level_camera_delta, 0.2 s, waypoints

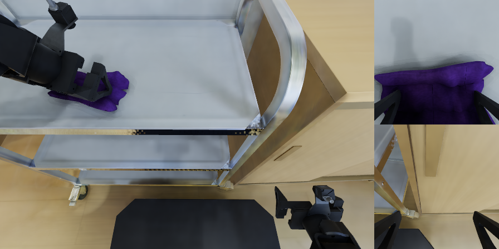R 307 501 79, 8 55 83, 99 -14 -1, 99. L -215 261 256, 13 89 44, 95 1 -30, 100. Base. Camera 289, 0 86 51, 100 0 0

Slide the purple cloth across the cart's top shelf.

R499500501499500500499 L440500500500491499499 B500500500
